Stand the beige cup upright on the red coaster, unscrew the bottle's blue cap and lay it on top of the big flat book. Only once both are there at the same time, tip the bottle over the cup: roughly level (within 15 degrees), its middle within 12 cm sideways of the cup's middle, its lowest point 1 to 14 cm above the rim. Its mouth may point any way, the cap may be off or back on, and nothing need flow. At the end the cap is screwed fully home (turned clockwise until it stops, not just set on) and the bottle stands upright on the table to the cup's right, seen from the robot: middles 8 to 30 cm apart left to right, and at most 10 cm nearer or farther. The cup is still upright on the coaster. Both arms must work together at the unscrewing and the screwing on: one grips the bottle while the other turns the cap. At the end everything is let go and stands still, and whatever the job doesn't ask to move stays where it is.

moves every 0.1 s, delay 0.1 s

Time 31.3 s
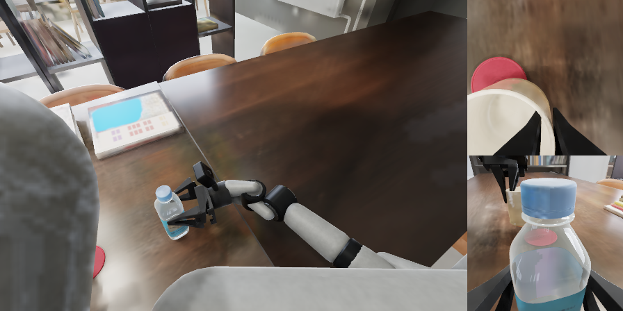C546 R461614317406505467467499594056e572600269 L418615278541588522548499412010e423499225

L498499501
L498499501
L499499501
hold
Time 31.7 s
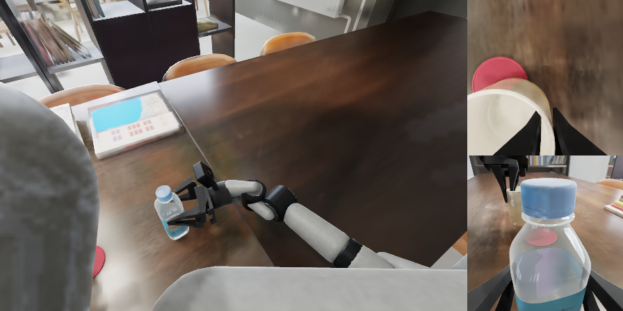C546 R461614317406505467467499594056e572600269 L418615278541589522547500412010e423499226

hold
L501500508500504500491
L503502517500507500491
L506504525500510499491
L507505525500512499491
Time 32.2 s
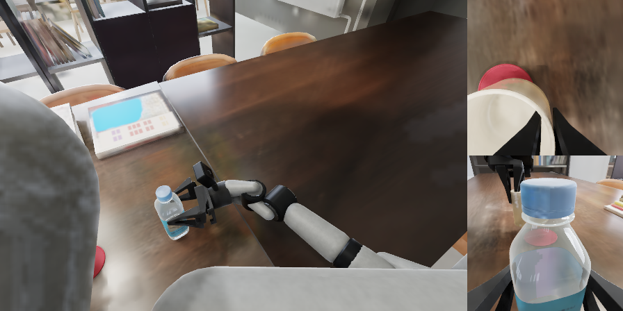C546 R461614317406505467467499594056e572600269 L419616284543588519539500408010e421501229

L505510518500509500491
L504515511500505500491
L503514503
L500510502
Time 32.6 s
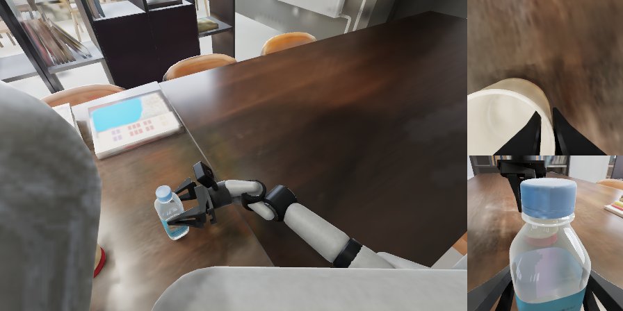C546 R461614317406505467467499594056e572600269 L421621288545588513531498405010e418505234

L500504501501500500526
L500501501501500500526
L501500501501500500521
hold
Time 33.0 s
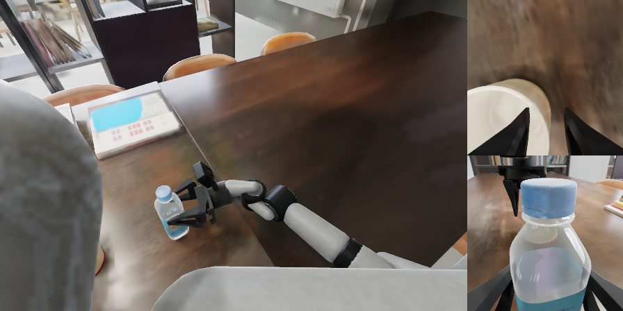C546 R461614317406505467467499594056e572600269 L420622288545588513531499405034e417506236

hold
hold
hold
L500486500
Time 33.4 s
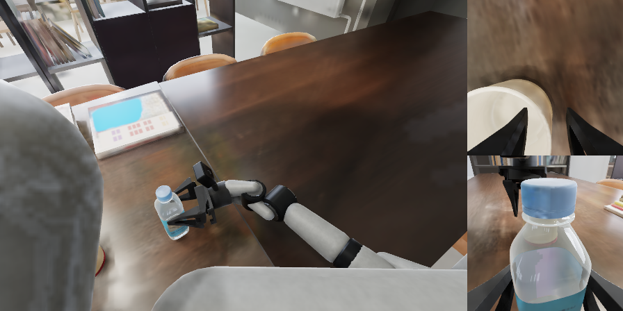C546 R461614317406505467467499594056e572600269 L420622288545588514531499405034e417505235

L500472500
L505456504500503498526
L507449510501506497526
L516452517502511495515
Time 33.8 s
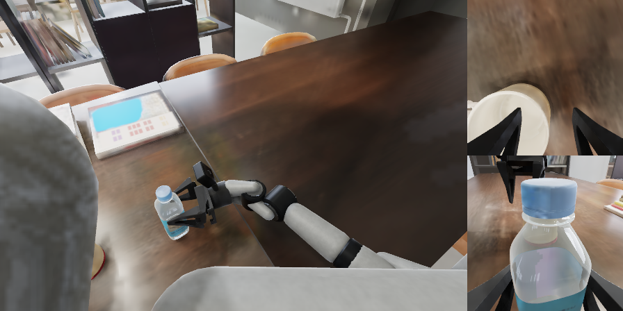C546 R461614317406505467467499594056e572600269 L422608290547588512526499403058e420502230

L523460520501515493500
L526467520501516492500
L527471520501516492500
L527477519500516493500
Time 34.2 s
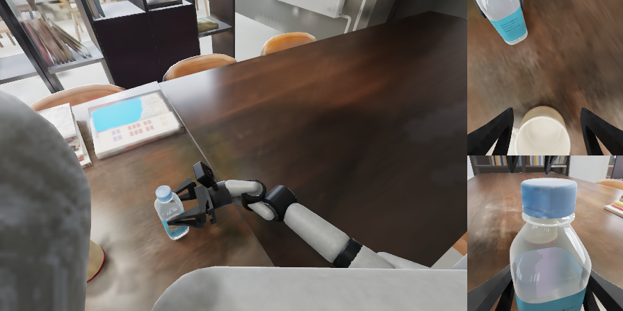C546 R461614317406505467467499594056e572600269 L431595298556583502505499400060e420501230

L526480521500517493500
L528485521499518492500
L527490521498518492500
L528494521497518491500
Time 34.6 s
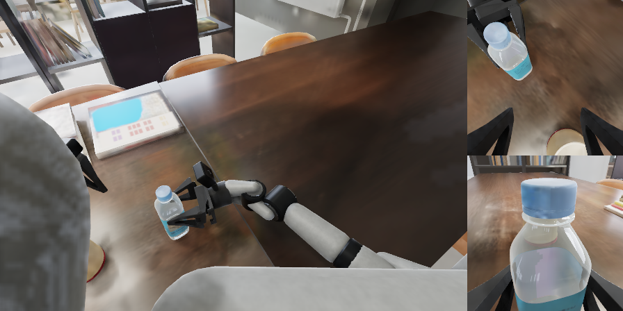C546 R461614317406505467467499594056e572600269 L441588307562577488481500402060e416505239

L529498520497518491500
L529499520497518492500
L529498520496519492500
L529501517496517493500
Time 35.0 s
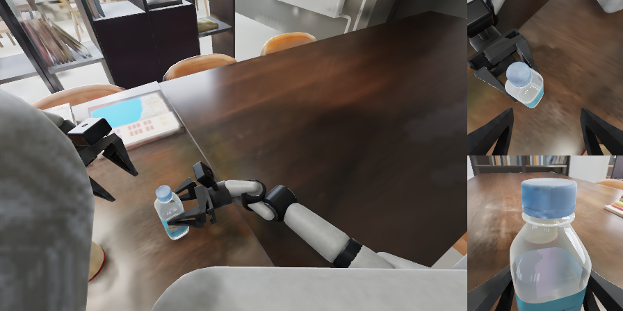C546 R461614317406505467467499594056e572600269 L451587316565570469457500410060e413513253

L529506513496515494500
L518505505497509496500
L512508499498504497500
L509510494
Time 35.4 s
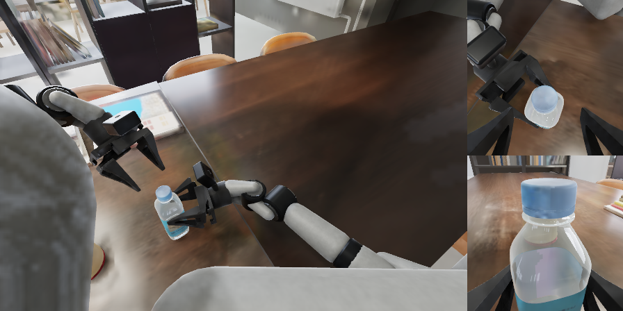C546 R461614317406505467467499594056e572600269 L460590319564565458445500416060e413520263

L510512493
L510512494499501500500
L507507496
L506505496
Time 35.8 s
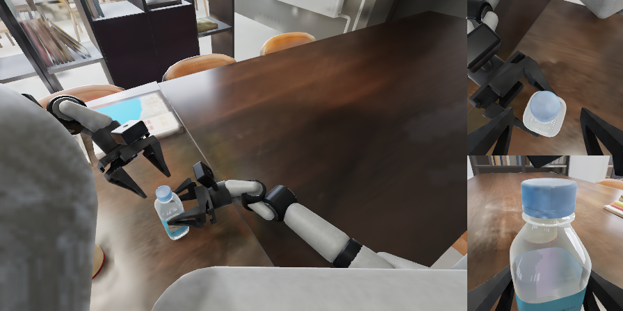C546 R461614317406505467467499594056e572600269 L462593318563565457444500417060e413521263

L505506495
L505507494
L505507495
L506506495
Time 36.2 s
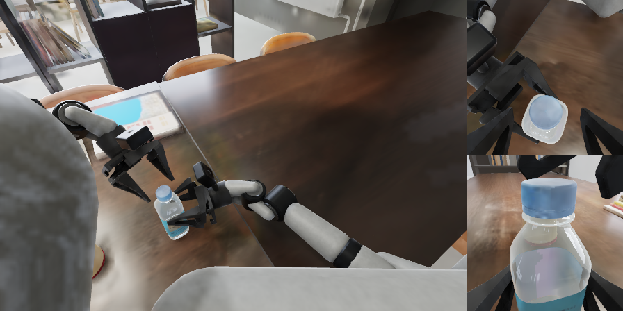C546 R461614317406505467467499594056e572600269 L464596317563565458444500417060e413522264

L506506495
L504504496
L502503497
L502501497
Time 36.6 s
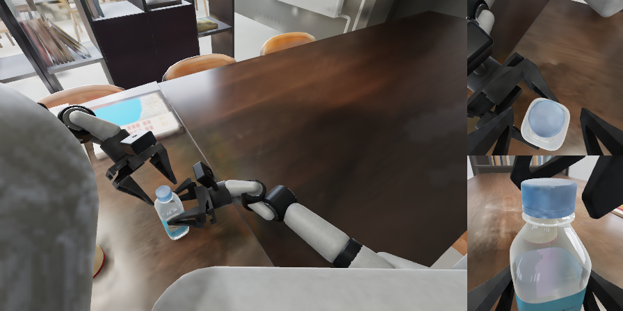C546 R461614317406505467467499594056e572600269 L465597317563565458444500417060e413522264

L501501497
L501501497
L501501498
L501501498
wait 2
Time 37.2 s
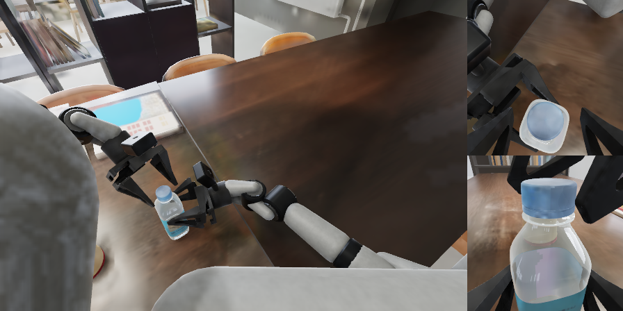C546 R461614317406505467467499594056e572600269 L465597316563564457444500417060e413523264

hold
hold
L500499501500500500486
L501499501500500500486
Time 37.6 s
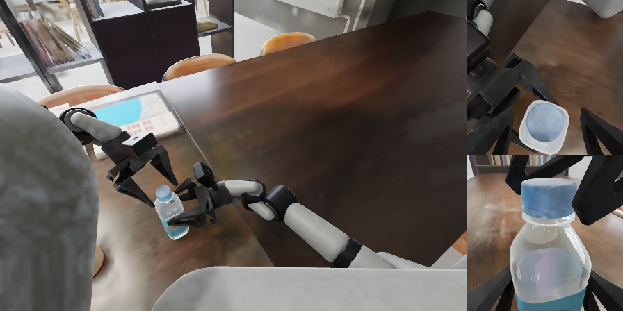C546 R461614317406505467467499594056e572600269 L465597316563564457444500417054e413523264

L501499501500500500466
L501499501500500499475
L501499501500500499487
L500499500500501500491
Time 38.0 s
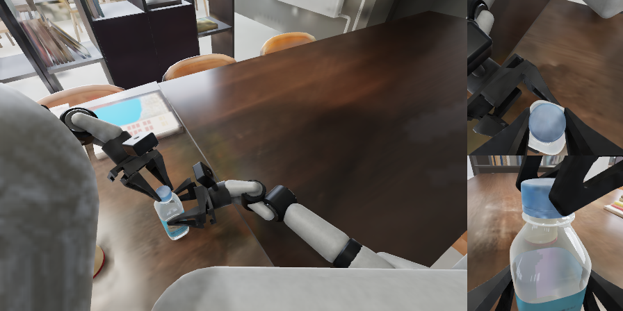C546 R461614316406505467467499594056e572600269 L465598316563564457444500417030e413523264

L500499500500501500491
L501499500500500499491
R500500501500502499490 L502499501500495499490
R500499501500503500490 L501500501500490500490
R499499500500504500490 L500500500500484500490
R499500499499505500490 L498500500500480501490
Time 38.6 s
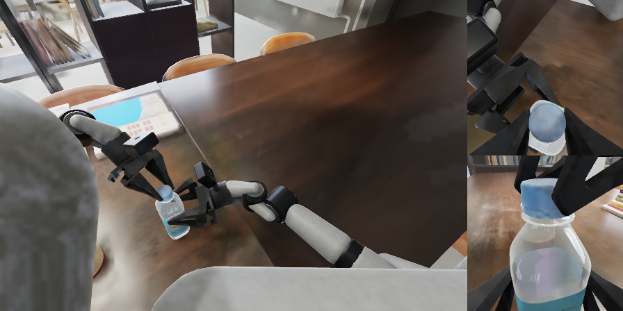C546 R461614317405505470470499595056e573600268 L466598317568564464453500412030e413521261

R499500500499506500490 L498499500500479501490
R499500499500506499490 L497499500499479500490
R498501499500506499490 L497500500499479500490
R499500499500506500490 L497500499499479501490
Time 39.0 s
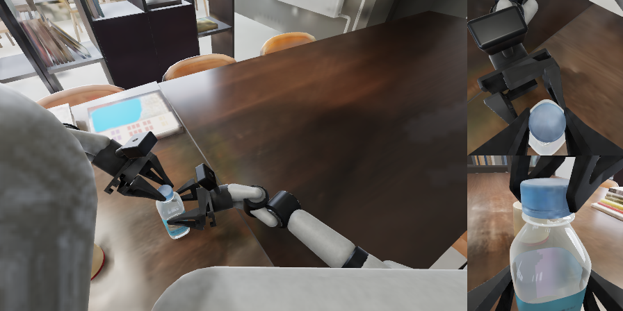C546 R462614317403505478478499598056e574601265 L466598317575564485480500402030e413515254

R499500499499506500490 L497500499499479501490
R499501499499506500490 L497500499500479500490
R498501498500505500490 L497500499500479500490
R498500498500505499490 L497500499499479501490
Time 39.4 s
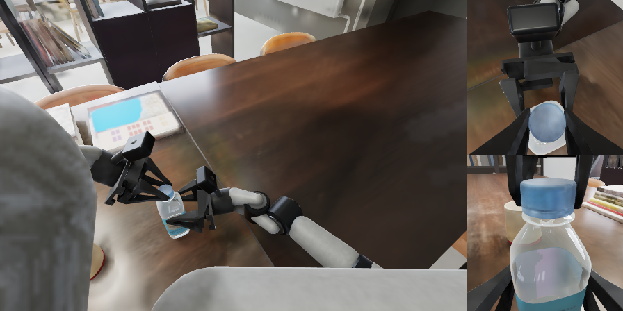C546 R461614318401505487487499599056e575602262 L466598318576564511513501401030e414510245

R499500498499506499490 L497499499499479501490
R499500498499506500490 L497499498499479500490
R499500498500505500490 L497498498499479500490
R498501498500505500490 L497497498499479500490
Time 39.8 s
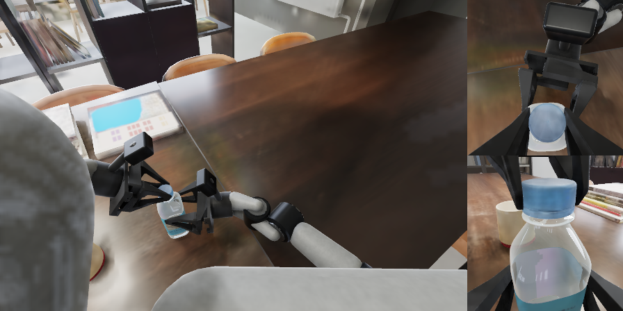C546 R461614318400505495495499600056e576603259 L466597319570564532541501409030e416507239

R499500499500506500490 L497497499499480500490
R499500499499506500490 L497497499499480500490
R499499499499506500490 L498498499499479500490
R499499499500506500490 L498498498499479500490
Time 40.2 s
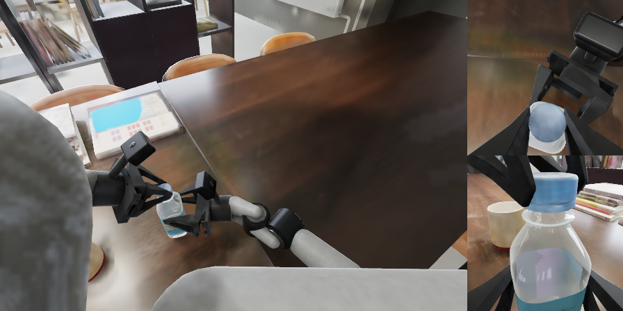C546 R461614318400505502502499600056e576604256 L466596319560564548562501422030e417505235

R499499499500505500490 L498499497499483500490
R499499498499503500490 L498500497499486500490
R499500498 L498497497499492500490
R499499498 L498494497499497500490
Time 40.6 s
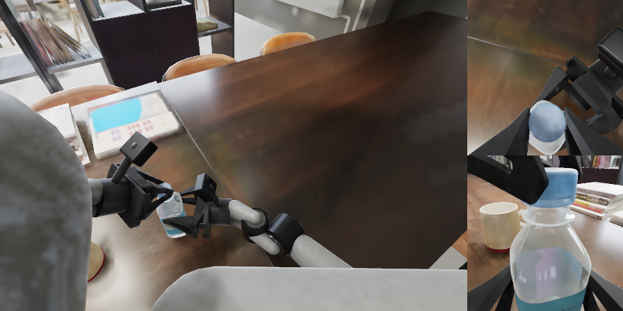C546 R461614318400504507507500600056e576604254 L465596319549564559576501435030e418505233

L498493499
L499492499
L499490499
L499489499e504500486
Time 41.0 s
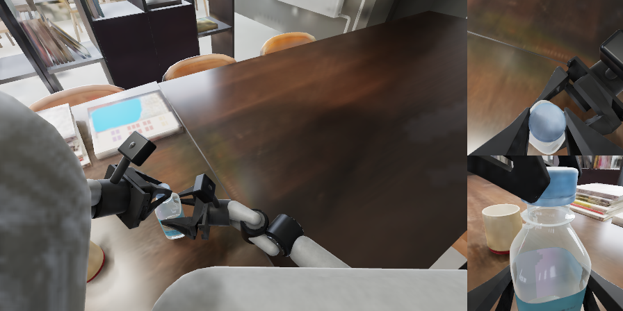C546 R461614317400504507507500600056e576604254 L465595318549565559577500436030e419504230

L500492499e503502488
L498494503
L499495504
L499497501
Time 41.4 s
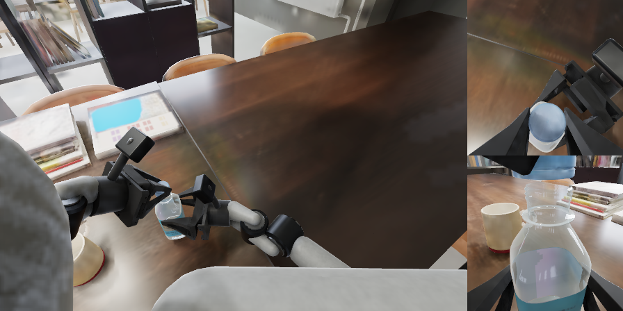C546 R461614317400505507507500600056e576604254 L465593318549564559577500436030e420504228

L498498501
L498498501
L499498500
hold
hold
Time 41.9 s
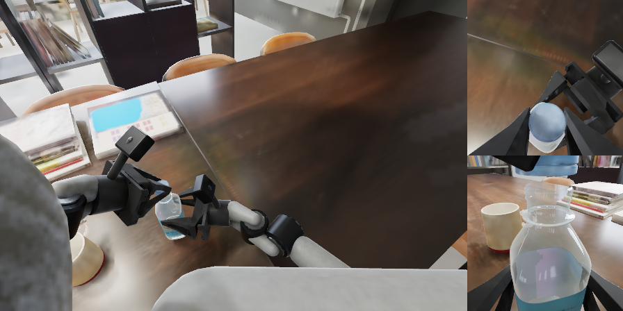C546 R461614317400505507507500600056e576604254 L465593318549564559577500436030e420504228

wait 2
L491499509499497500490
L482498517499493500490
L476497524501492501490
L478498524501492500490
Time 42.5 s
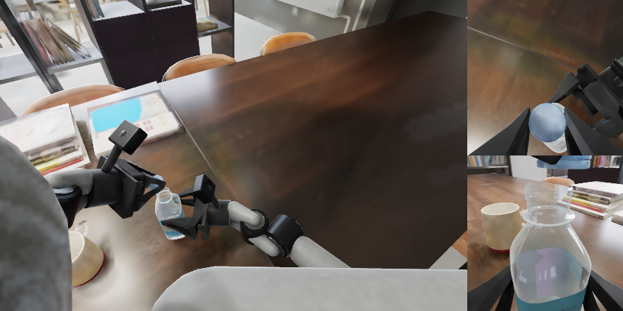C546 R461614317400505507507500600056e576604254 L460592323546565561581498441030e419504230

L475499526501491501490
L476502526500490501490
L476506525500490501490
L477507525500491501490
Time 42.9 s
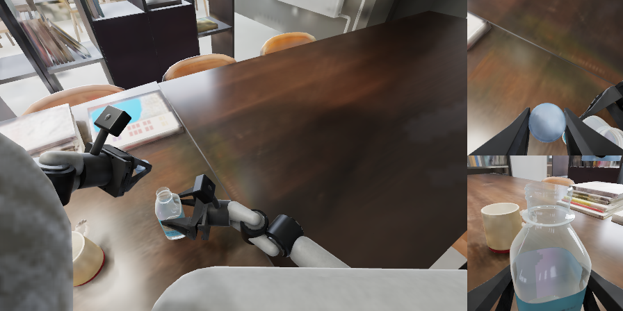C546 R461614317400505507507500600056e576604254 L450592334537565567588499452030e417506236

L477509524500491501490
L477510524501491500490
L478513523501491500490
L478514523501491501490
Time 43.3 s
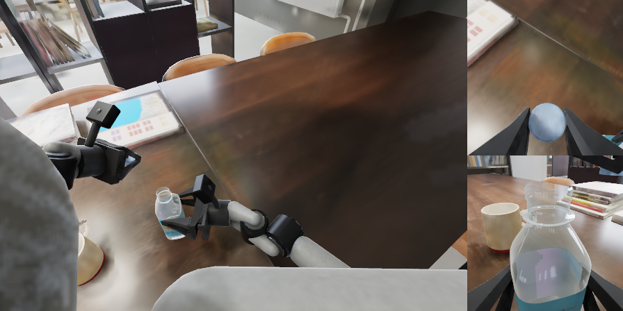C546 R461614317400505507507500600056e576604254 L440597342528565571593499464030e415509243

L480513524501491500490
L479514523500491500490
L479514523500491501490
L479515523501491501490
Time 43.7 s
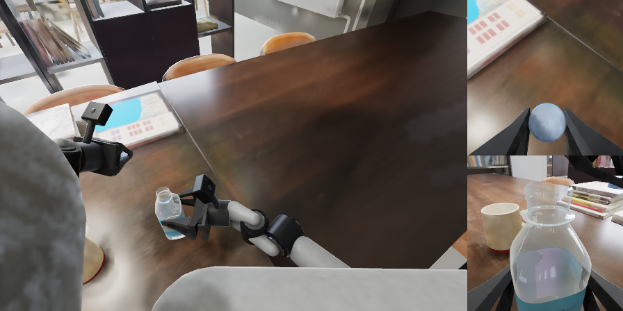C546 R461614317400505507507500600056e576604254 L430602352517565574597500477030e414514252

L480515523501492500490
L479516522500491500490
L479515523500491500490
L480515523500491500490
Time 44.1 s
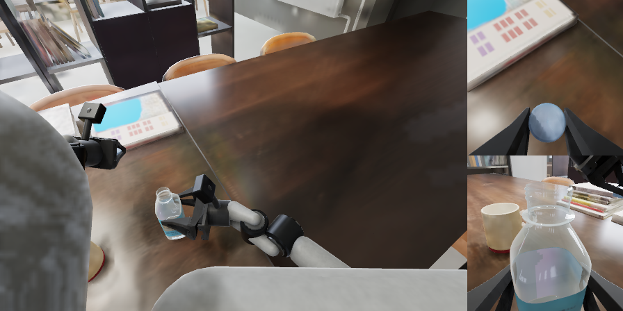C546 R461614317400505507507500600056e576604254 L422607360510565575599499487030e413520259

L479516522500491501490
L479516522501491501490
L480517521500491500490
L480517521500491500490
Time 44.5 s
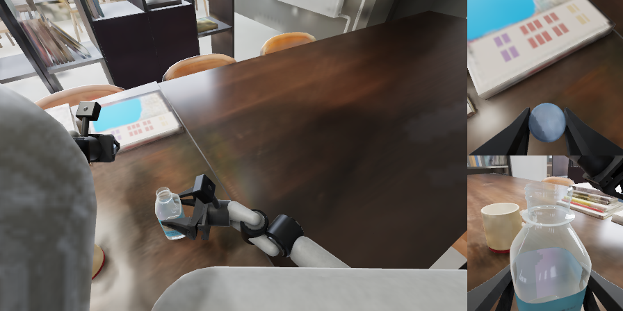C546 R461614317400505507507500600056e576604254 L412613369500564577600500500030e414527267

L480516521500491500490
L481517520500491500490
L490512512499495500490
L492511510499495500490
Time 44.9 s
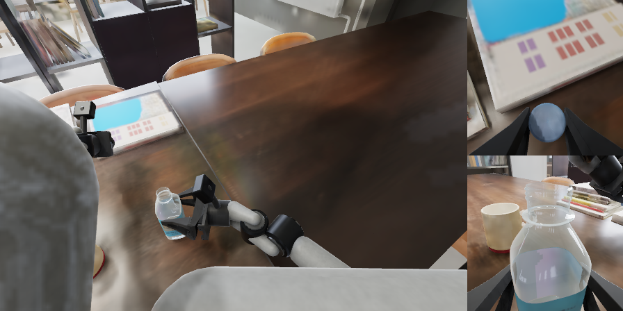C546 R461614317400505507507500600056e576604254 L404618377492565576599500511030e416534274

L489510512500495500490
L488510513500494501490
L493509507499496500490
L496507506500497500490
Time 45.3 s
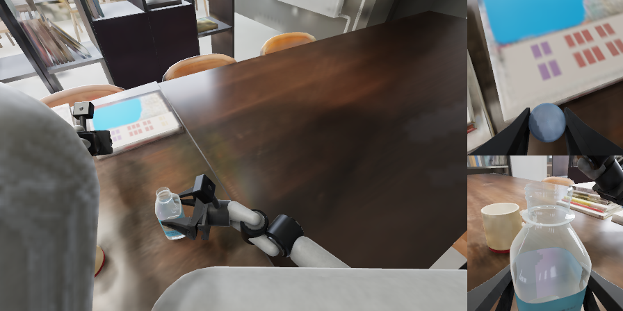C546 R461614317400505507507500600056e576604254 L401621381488565575599500516030e418538277

L495505506
L495505506500497501490e507503509
L496505506e507503510
L499504506500498500490
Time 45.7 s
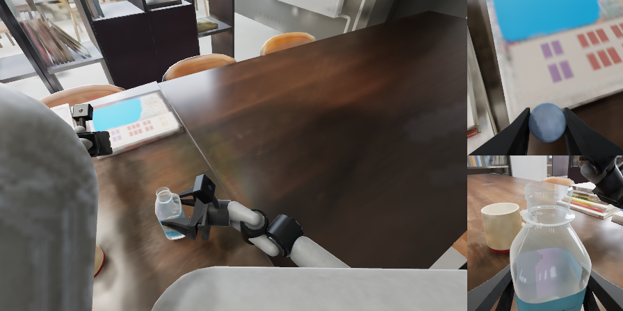C546 R461614317400505507507500600056e576604254 L397625381484566574598501520030e420540280

L498500508
L497500508501498500490
L499501505
L503501502
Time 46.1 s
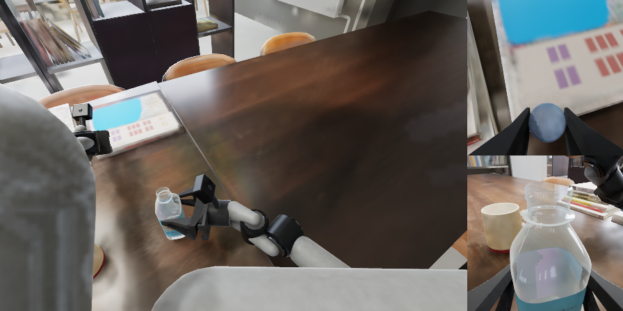C546 R461614317400505507507500600056e576604254 L396624384483565574597500522030e421541282

L502500501
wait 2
L500504507
L499507513
L501510514
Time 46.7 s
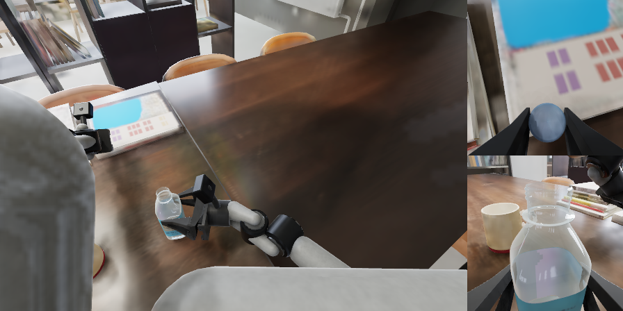C546 R461614317400505507507500600056e576604254 L395624387482564575597500524030e422543284

L503514510
R495489500500501500490 L504512506
R491479500500502500490 L503509502
R480479498502504500490 L502505501500501500532
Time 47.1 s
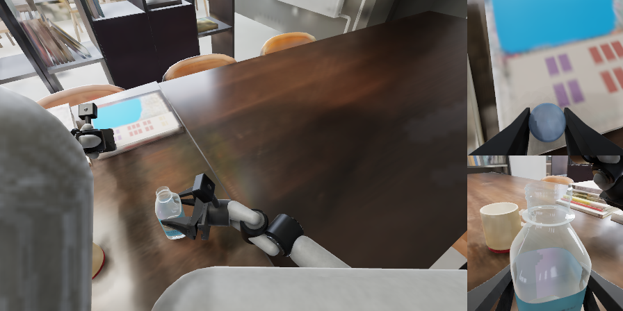C546 R459611317401506510510501600056e574605254 L396628390482564574597500523033e426546288

R469485497502505501490 L500502500500501500532
R468488497506505500490 L500500500500501500523
R471490499511505499490
R474489498515504499490 L501493495
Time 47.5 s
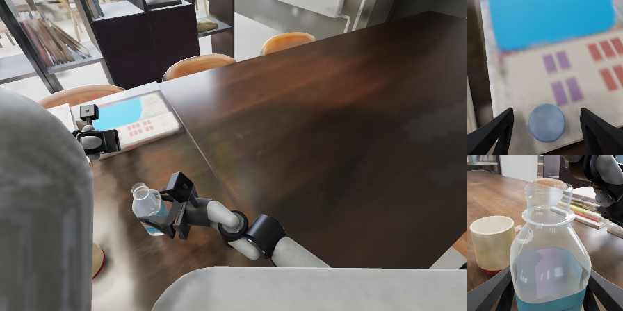C546 R448608316402507516515492598056e568606255 L396629390483564574597500523060e425546287

R475488499518504498490 L502487489
R476486499519504498490 L502480480
R476484500519503498490 L497471476
R476485500519503497490 L495468479
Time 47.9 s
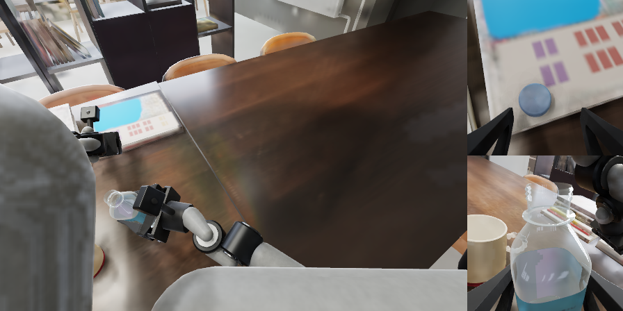C546 R439606315403507523519468593056e561606258 L400624383486566574598499520060e421541282

R476485500519503497490 L494472480
R475484499519503497490 L495484488
R475485499519503496490 L495494495
R485488500512502498490 L496498498e504494503
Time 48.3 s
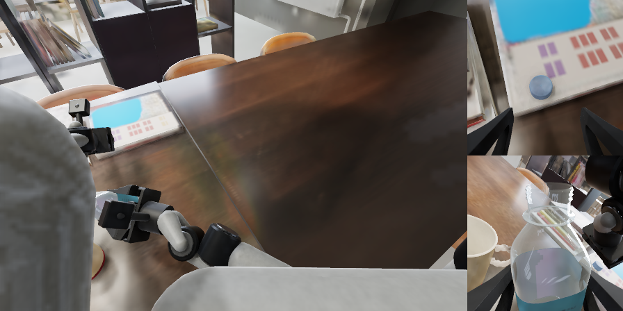C546 R428602314404506528520443579056e555604263 L399618378485565574598500521060e418533276

R488489502510502499490 L497499498e504494504
R486492501512502497490 L498496502
R484490498511502497490 L502494505
R490490499507501499490
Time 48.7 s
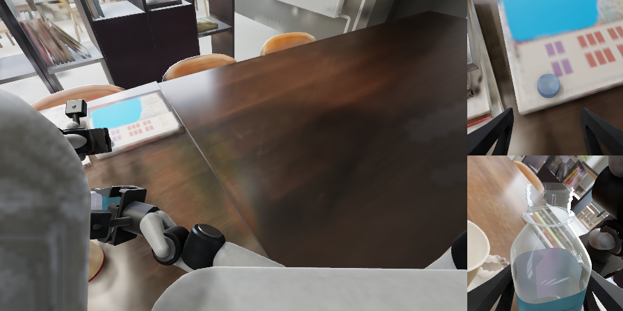C546 R424601314405507532519432571056e551603266 L398617378483565574598500522060e418533277

R493491502506501499490
R493493502507501499490
R491493499507501499490
R491493499506501499490
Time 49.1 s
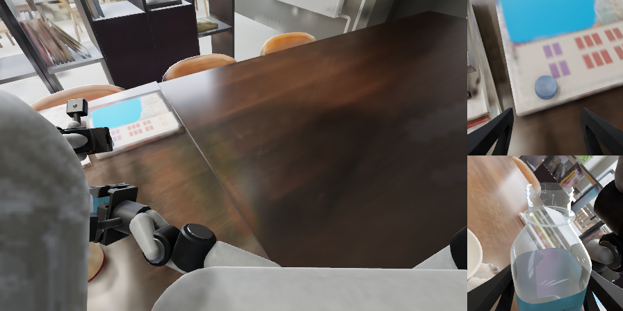C546 R421600314406506533518426565056e548602267 L399617378483565574598500522060e418532277

R492492499506501499490
R492491500507501499490 Le504495504
R494493500505501499490 Le505495504
R497494501516500495490 L501497503
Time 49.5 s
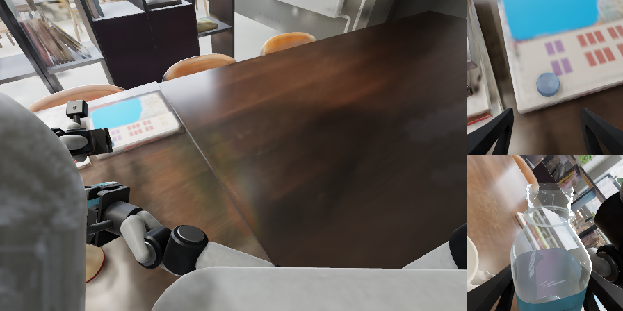C546 R419599314406506535517422561056e547601270 L398618377482566573597501522060e419532277

R499495501528499491490 L502496504
R499496502532498489490
R500496502531498490490
R500496501526498491490
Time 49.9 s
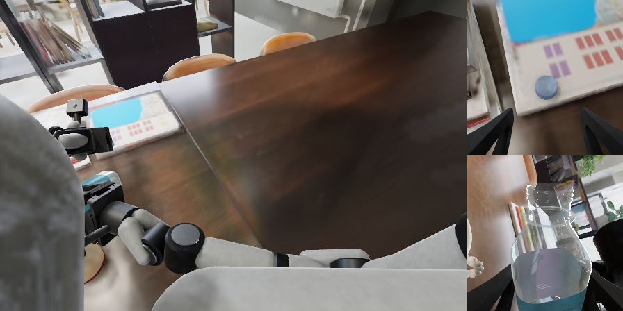C546 R419599314407506535502402521056e548596277 L399617378483565574598500522060e419531278

R500496501523499492490 L498500499
R499496501513499496490 L499500499
R499497500504499499490
R499496500
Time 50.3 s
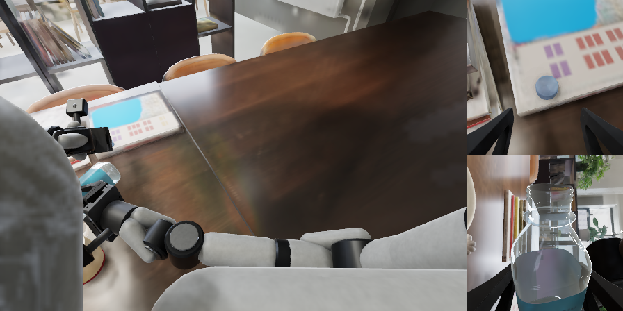C546 R419599314407506535496400507056e549593281 L398617378483565574598500522060e420531278

R499496500
R499497501
R499497500
R499497500
R499498500
hold
